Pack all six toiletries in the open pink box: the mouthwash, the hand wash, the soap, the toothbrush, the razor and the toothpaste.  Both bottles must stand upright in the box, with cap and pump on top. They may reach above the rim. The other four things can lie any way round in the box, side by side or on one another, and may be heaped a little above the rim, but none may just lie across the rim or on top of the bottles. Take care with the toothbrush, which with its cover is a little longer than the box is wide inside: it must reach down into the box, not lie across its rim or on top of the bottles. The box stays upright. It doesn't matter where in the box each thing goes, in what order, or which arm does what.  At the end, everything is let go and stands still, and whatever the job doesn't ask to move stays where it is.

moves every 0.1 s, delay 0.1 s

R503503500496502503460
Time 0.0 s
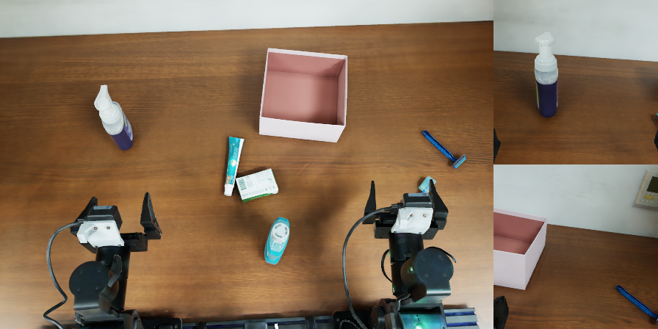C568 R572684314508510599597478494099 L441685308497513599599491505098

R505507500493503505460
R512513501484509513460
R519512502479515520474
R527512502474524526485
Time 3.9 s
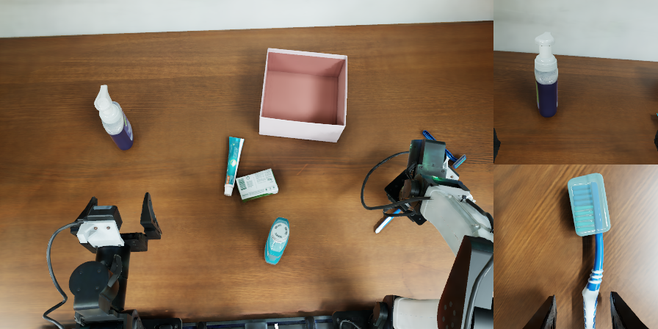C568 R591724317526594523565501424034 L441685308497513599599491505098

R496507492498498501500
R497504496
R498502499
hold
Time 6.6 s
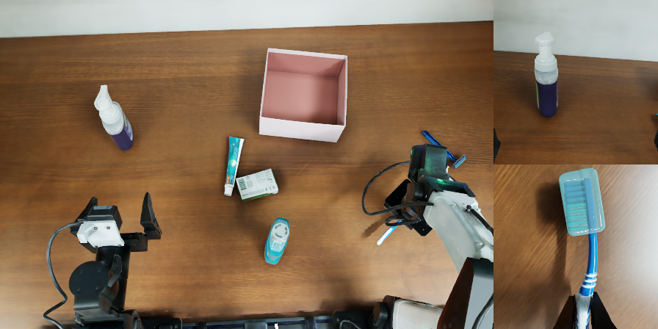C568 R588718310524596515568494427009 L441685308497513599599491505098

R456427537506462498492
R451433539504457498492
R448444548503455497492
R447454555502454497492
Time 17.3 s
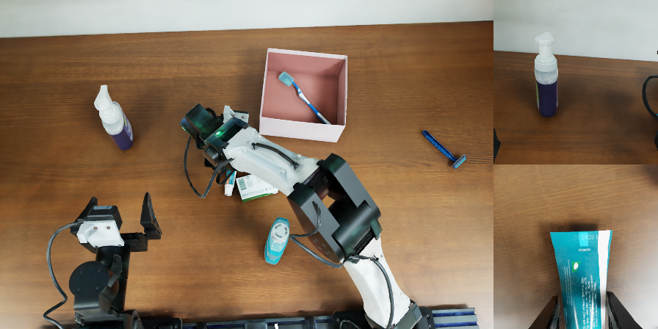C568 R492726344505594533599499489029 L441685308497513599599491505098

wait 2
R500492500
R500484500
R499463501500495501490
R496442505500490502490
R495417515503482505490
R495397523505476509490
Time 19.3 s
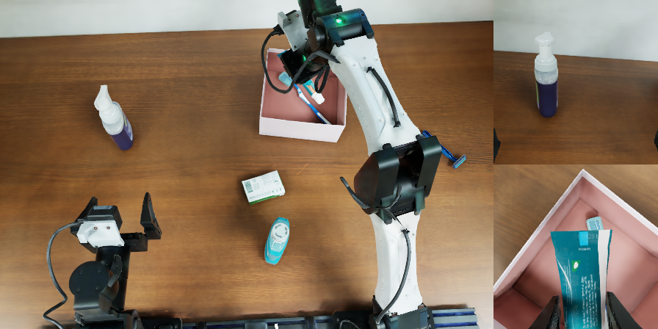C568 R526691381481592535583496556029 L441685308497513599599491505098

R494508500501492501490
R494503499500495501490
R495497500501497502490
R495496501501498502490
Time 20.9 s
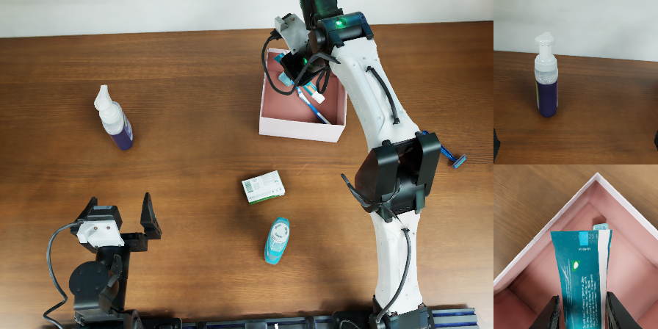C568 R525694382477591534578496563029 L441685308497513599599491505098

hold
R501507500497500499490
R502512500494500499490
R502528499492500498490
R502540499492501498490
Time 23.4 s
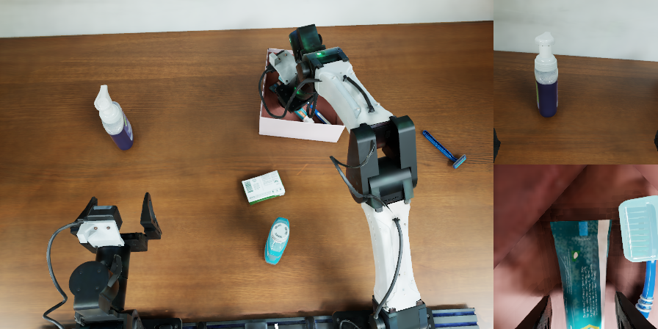C568 R525726382479595525578501563041 L441685308497513599599491505098

R499462502501499500500
R498438506504498501500
R493416506510491502500
R490406500513484503500
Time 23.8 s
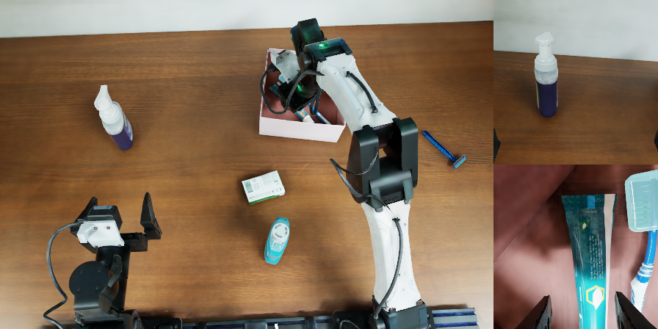C568 R527719378481597517577504563041 L441685308497513599599491505098

R485403481512475502539
R478401468513468503539
R473414452509462503519
R465431439505457503500
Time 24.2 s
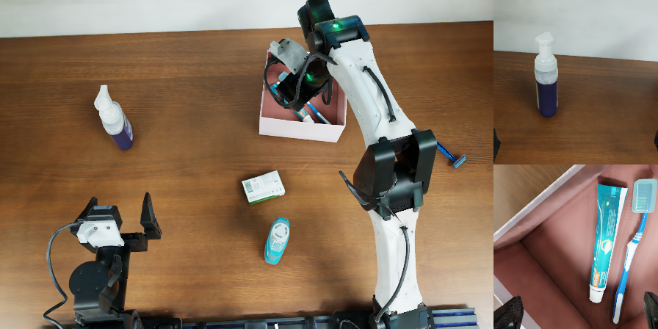C568 R526698369479597513564503577079 L441685308497513599599491505098

R462459430504454503500
R464482426505453504500
R468505426505453505500
R471519430505454506500
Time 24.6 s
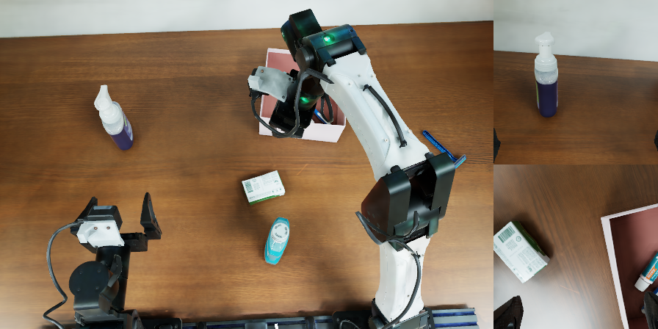C568 R517690346474597501525506597079 L441685308497513599599491505098

R477533444504459507500
R482541457503464507500
R488538475503473506500
R491532485504479506500
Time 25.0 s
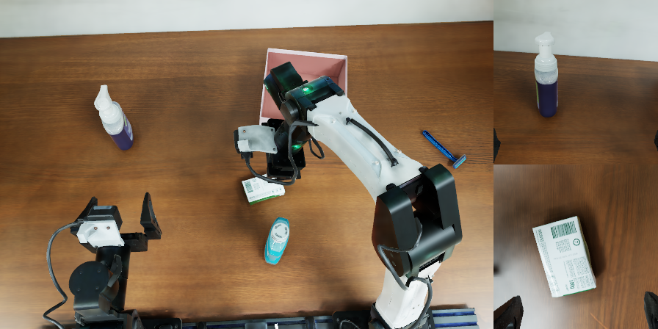C568 R512705329472595491488506599079 L441685308497513599599491505098

R491520494504485506500
R492514494502489504500
R492507496501492503500
R493503497500495502500
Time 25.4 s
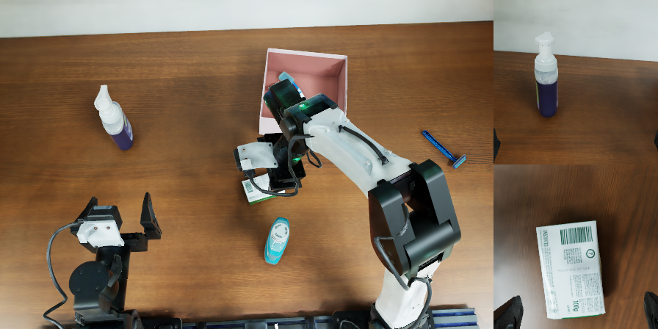C568 R512713327470595490475503597079 L441685308497513599599491505098

R493500497500496502500
R493499498501496503500
R493498498501497503500
R493498498501497502500
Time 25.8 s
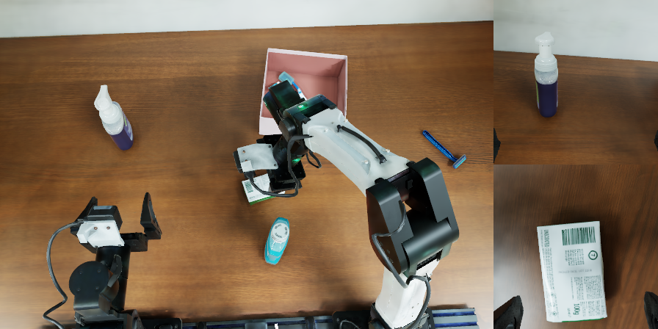C568 R511714327470595489474503596079 L441685308497514599599491505098

R494498498500497502500
R495498498
R497498500
R498499501
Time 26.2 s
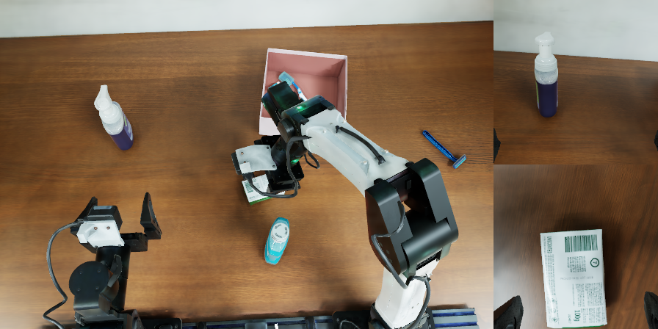C568 R510714326468594488471503596079 L441685308497514599599491505098

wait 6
R500498501
R500498501
R500498502
R500498502
R500498501
hold
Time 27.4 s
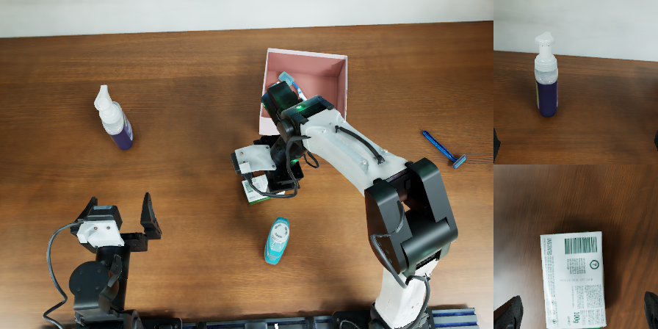C568 R510713327468594488471502596079 L441685308497514599599491505098

hold
R499505497501500497500
R498510493502499494500
R499523492503498489500
R504536492504499485500
R510539492502502484500
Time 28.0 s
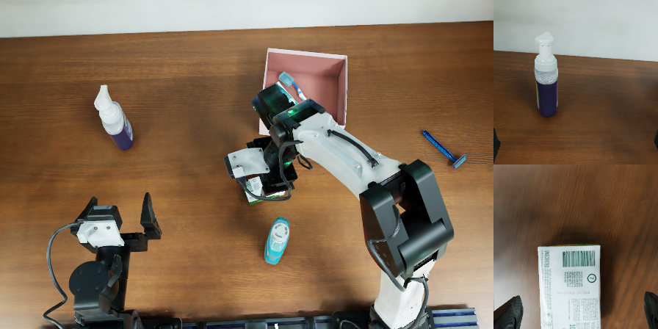C568 R506715326471595491467499594079 L441685308497514599599491505098

R514535492501503485500
R513521495501504489500
R512513496500503492500
R511511496499503494500
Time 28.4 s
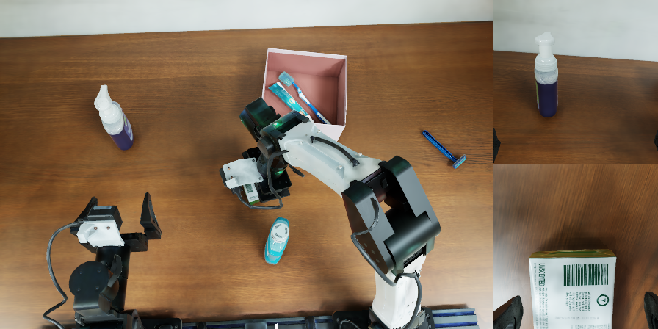C568 R507722325480598493466500594079 L441685308497514599599491505098

R510510496499503495500
R509510495499503496500
R509509495499503496500
R507508496499502497500
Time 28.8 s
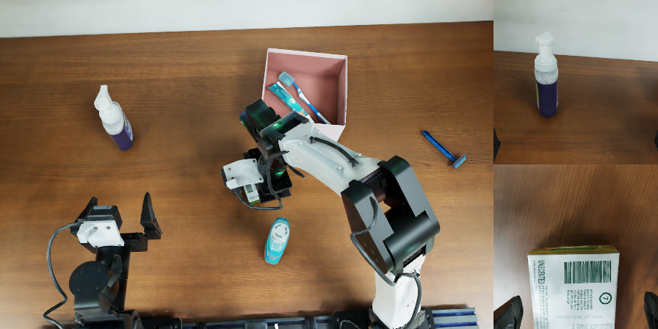C568 R508723325482598494467500594079 L441685308497514599599491505098

R505504498
R503503499
R501502499
hold
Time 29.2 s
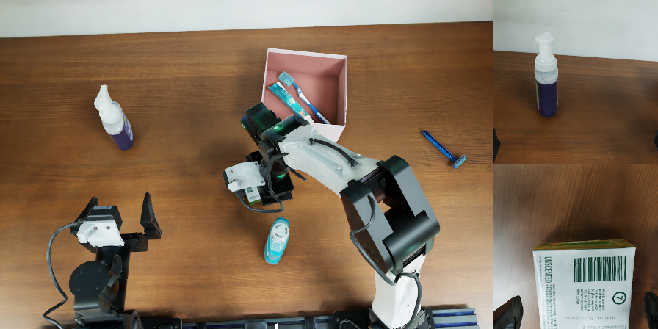C568 R510725324485599493468501595079 L441685308497514599599491505098

hold
hold
R500500500499500500460
R500500500500500500460
R500500500500500500460
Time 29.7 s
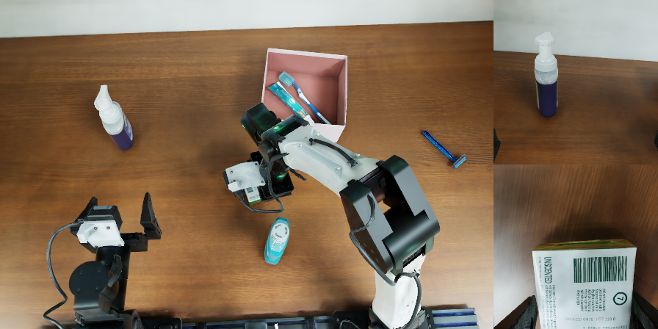C568 R510725324485599493469502595056 L441685308497514599599491505098

R500500500500500500460
R500500500500500500460
R500499500500500500460
hold
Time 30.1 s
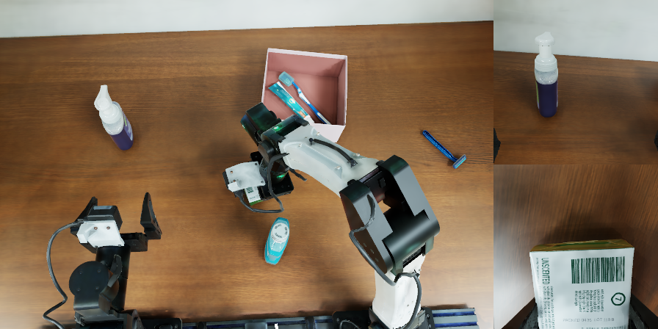C568 R510725324485599493469502595052 L441685308497514599599491505098

hold
R500491500
R500483500
R499459503501501501490
R497436507503503502490
R496413523508512505490
R498399535513520507490
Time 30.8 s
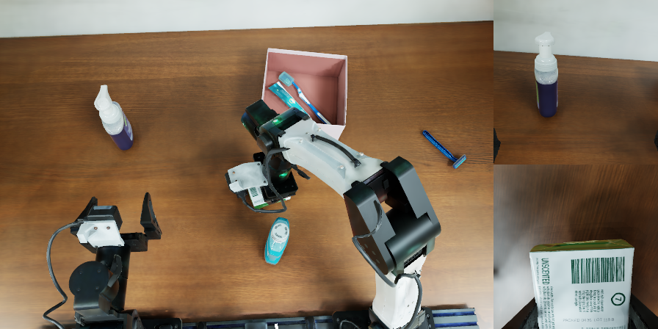C568 R512717321490598486471510595052 L441685308497514599599491505098

R507403549514529507490
R519413559513537507490
R529429568512543506490
R534445572510545506490
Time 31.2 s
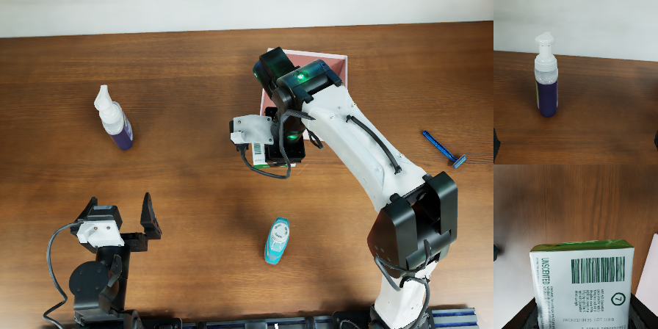C568 R515689335483598501498499600052 L441685308497514599599491505098

R537470576507546506490
R540486578507546506490
R539501574508542507490
R538509568509538507490
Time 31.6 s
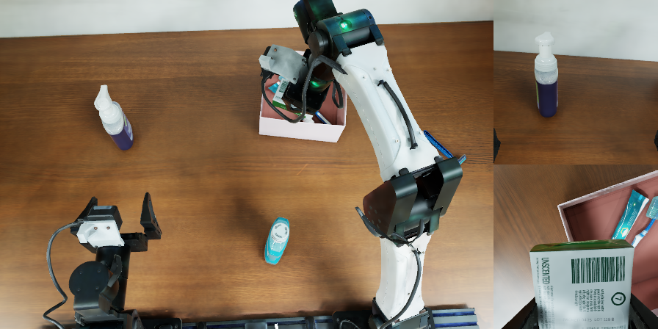C568 R526682360482597517544493589052 L441685308497514599599491505098

R529514554508530506490
R523516542505524505490
R513511524502516503490
R507506515501510502490
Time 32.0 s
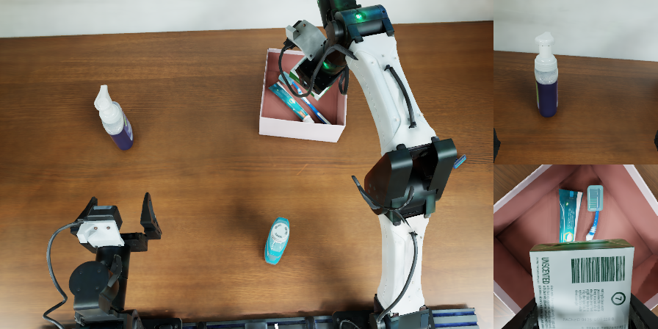C568 R535691376484595526569492572052 L441685308497514599599491505098

R503495510503506501490
R502488510505503501490
R502485510505502501490
R502485509505502501490
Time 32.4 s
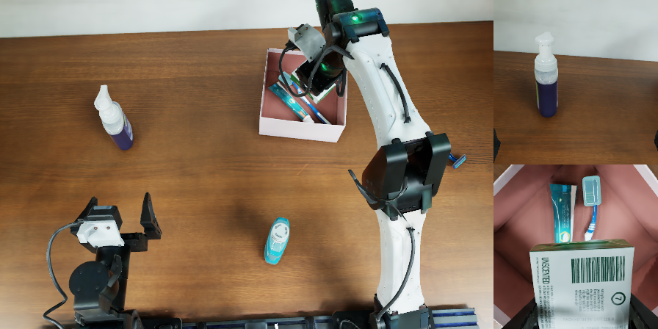C568 R536695376486596524573494568052 L441685308497514599599491505098

R503486509505501501490
R503487507504501501490
R503488506504501501490
R503492504
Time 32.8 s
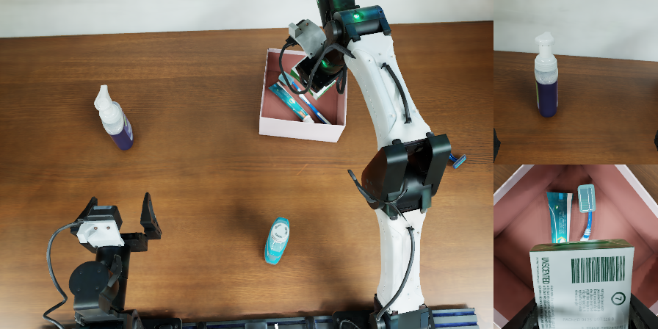C568 R536693378485595527574493567052 L441685308497514599599491505098

R502496501
R500496501
R499497500
R499497500
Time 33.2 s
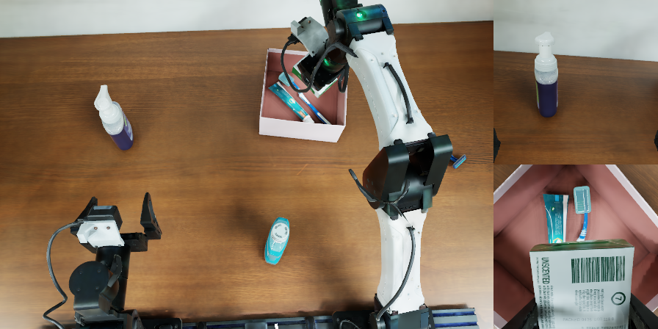C568 R537692379485595527574492567052 L441685308497514599599491505098

R500497500
R500497498
R500497499
R500498499
R500498499
R500498499
R500498499
R500498499
R500498499
R500498499
R500498499
R500498499
R500498499
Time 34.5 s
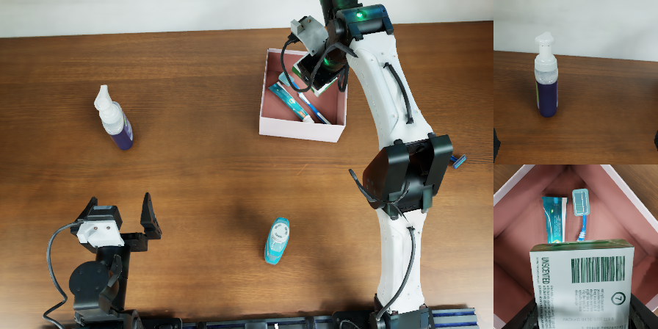C568 R536692379485595528574492567052 L441685308497514599599491505098

hold
hold
hold
R500502499
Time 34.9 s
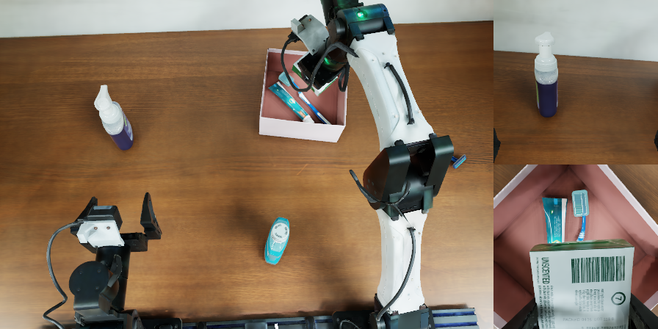C568 R536691379485595529574492566052 L441685308497514599599491505098

R499509496493502498490
R497515494486504497490
R495534502487505497490
R494561509489506497490
R497574502490504497490
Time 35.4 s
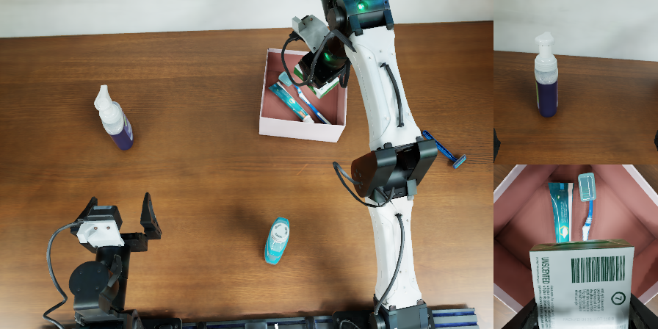C568 R537692376487597518577498564052 L441685308497514599599491505098

R498572498494502498490
R499558491495501498490
R498534494
R497513502
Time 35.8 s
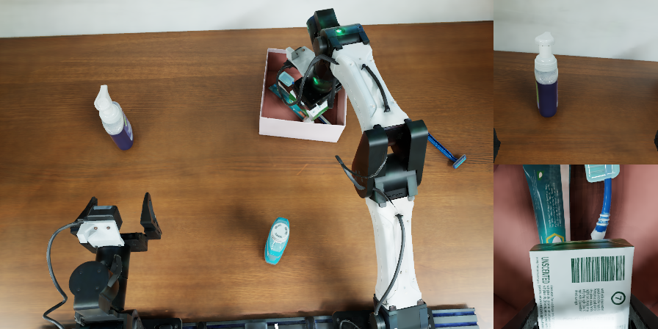C568 R537717376489599510579502562052 L441685308497514599599491505098

R496506503
R497503502
R497503502
R497502501
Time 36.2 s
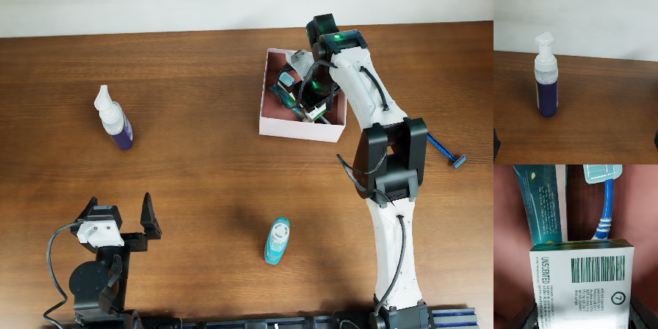C568 R537720376489599511579502561052 L441685308497514599599491505098

R497502501
R497502501500499499523
R497502501500499499523
R497502501500499499519
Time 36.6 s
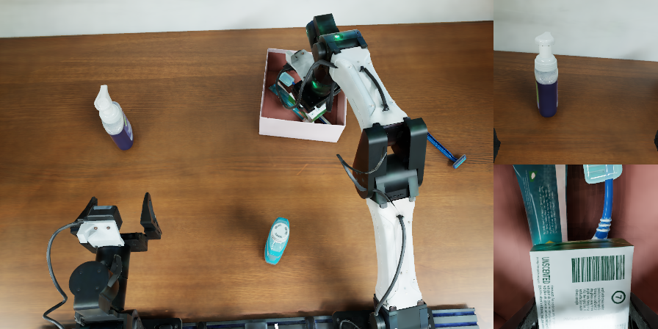C568 R537720376489599511579502561063 L441685308497514599599491505098

R497502501
R497502501
R499502502
R500495501
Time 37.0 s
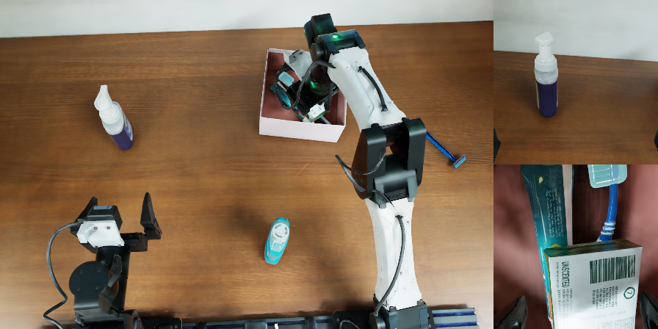C568 R536719377489599512578501562073 L441685308497514599599491505098

R501488500500500500500
R502469500503500501500
R503451499506499502500
R514432497510497503500
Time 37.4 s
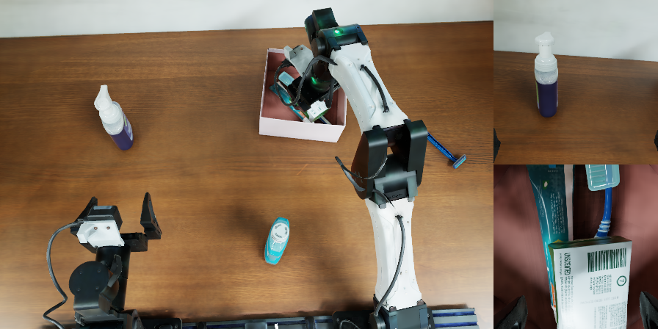C568 R536715376489599512578501562073 L441685308497514599599491505098

R524418497513495503500
R546426488508495503460
R565445481502496502460
R577470477497497503481
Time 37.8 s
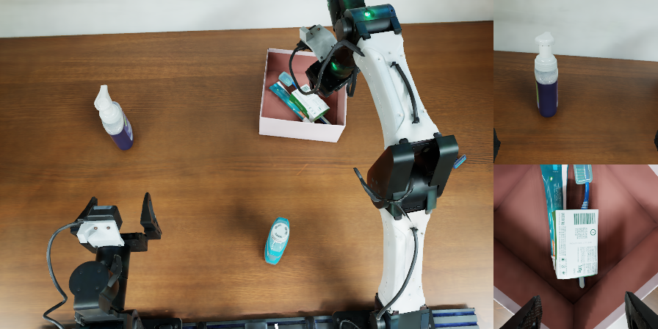C568 R545692373488597519577497564044 L441685308497514599599491505098

R579483475495496504500
R576494472497495506500
R574501471500494507500
R571512468503494507500
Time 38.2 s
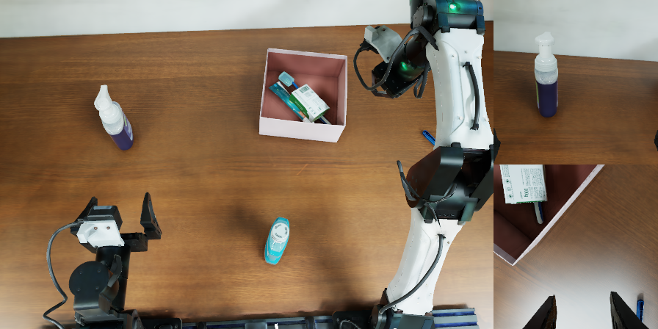C568 R573687365487598514579502561034 L441685308497514599599491505098

R569520469505494506500
R565530468505494506500
R563536468505495506500
R557541470505495506500
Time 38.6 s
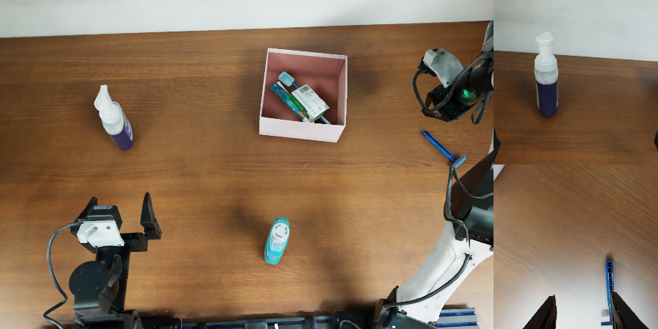C568 R600693356484597519580502560034 L441685308497514599599491505098

R552544472505496505500
R534543479505495505500
R519546483503494505500
R503541488501493506500
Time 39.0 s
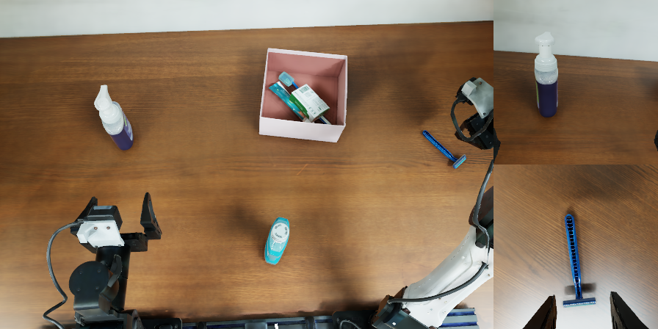C568 R620705349484595526581498558034 L441685308497514599599491505098

R495538491499493507500
R491529493499495507500
R493522494498497506500
R494518493498498506500
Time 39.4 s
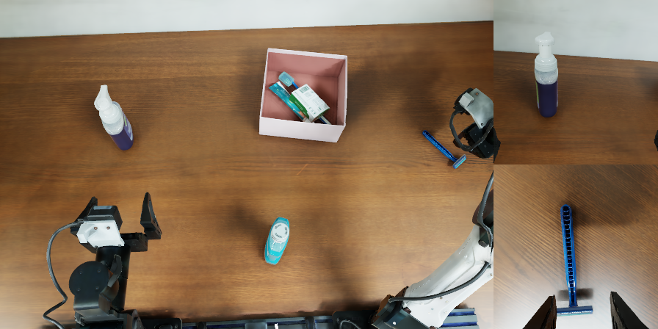C568 R621711349482595526578497562034 L441685308497514599599491505098

R494517494498498506500
R494516494498498506500
R494516494498499506500
R495514494498499505500
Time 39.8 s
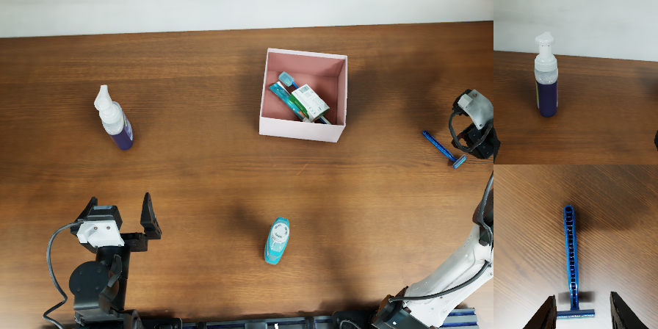C568 R620713348481595526577499563034 L441685308497514599599491505098

R497509495499500503500
R498504497
hold
hold
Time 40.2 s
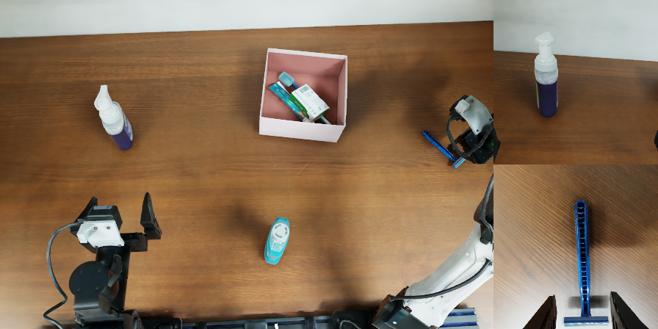C568 R619716347477594524577503564034 L441685308497514599599491505098

hold
hold
hold
R499506502500499500500
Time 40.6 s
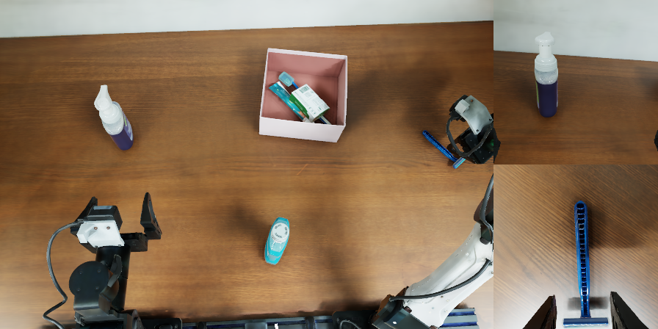C568 R619716347477594524577502564034 L441685308497514599599491505098

R498512504500498500500
R495523506
R490532506
R489529504498498501500
